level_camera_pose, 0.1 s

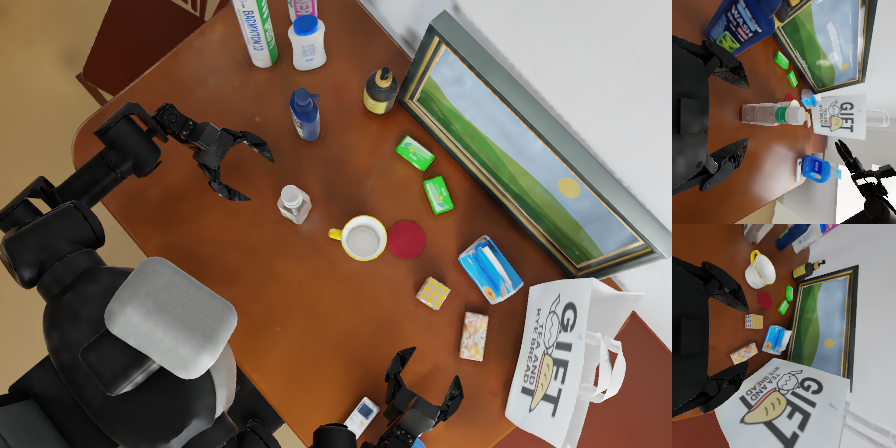R 195 1313 -86, 47 58 66, 83 -3 -56, 92. L -164 1401 290, 75 50 -43, -50 0 -87, 92. Camera 1530, 0 99 14, 100 0 0
R549828228547558566583497444092 L459850323575550457450500413092

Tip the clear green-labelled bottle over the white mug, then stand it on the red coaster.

hold
